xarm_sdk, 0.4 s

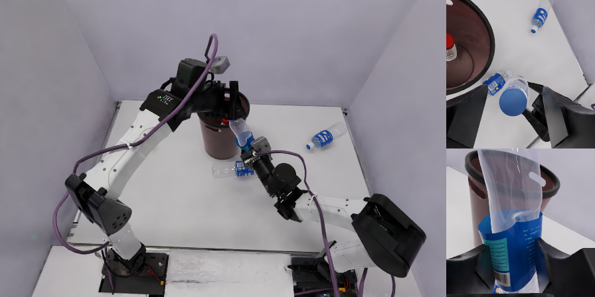R 342 -48 233, 87 47 12, 42 -86 29, 40. L 371 7 358, 59 -66 -47, -48 -75 44, 72. Camera -125 29 874, 57 0 -82, 3 -100 1
right.set_servo_cartesian([342.5, -48.1, 233.0, 67.7, -71.5, 139.6])
right.set_gripper_position(396)
left.set_servo_cartesian([370.7, 6.9, 358.4, 136.8, -49.5, 2.9])
left.set_gripper_position(717)

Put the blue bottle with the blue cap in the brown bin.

right.set_servo_cartesian([342.5, -48.1, 233.2, 67.6, -71.5, 139.8])
right.set_gripper_position(216)
left.set_servo_cartesian([368.6, 6.7, 359.5, 136.5, -49.3, 3.4])
